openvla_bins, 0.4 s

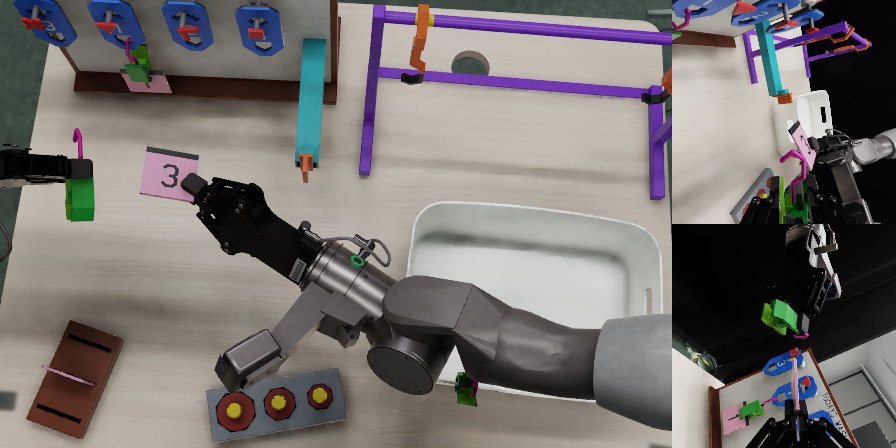R -138 -35 788, -83 -55 8, 28 -55 -79, 2. L -240 -48 761, 86 -1 51, 51 -7 -86, 23. Camera 975, 0 -28 -96

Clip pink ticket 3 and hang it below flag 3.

133 125 122 183 139 115 0 129 88 115 148 164 116 45
